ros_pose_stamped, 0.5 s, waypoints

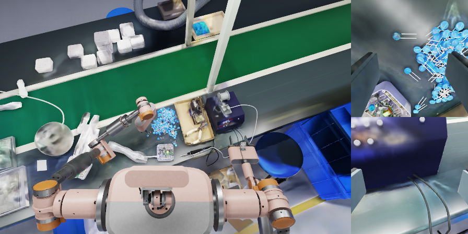R 372 -408 99, 94 2 -35, 2 -100 0, 78. L 441 106 111, 0 -1 -100, 86 -51 0, 54. Camera -49 -40 1269, 43 -1 -90, 0 -100 1
right_pose: {position: {x: 0.3719, y: -0.4083, z: 0.0994}, orientation: {x: -0.822, y: -0.008, z: -0.570, w: 0.004}}
right_gripper: {position: 0.0780}
left_pose: {position: {x: 0.4407, y: 0.1060, z: 0.1114}, orientation: {x: 0.869, y: 0.494, z: -0.004, w: 0.002}}
left_gripper: {position: 0.0542}

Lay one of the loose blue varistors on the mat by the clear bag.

right_pose: {position: {x: 0.3720, y: -0.4083, z: 0.0995}, orientation: {x: -0.822, y: -0.008, z: -0.570, w: 0.004}}
left_pose: {position: {x: 0.4331, y: 0.1137, z: 0.0871}, orientation: {x: 0.979, y: 0.202, z: -0.004, w: 0.000}}
left_gripper: {position: 0.0312}
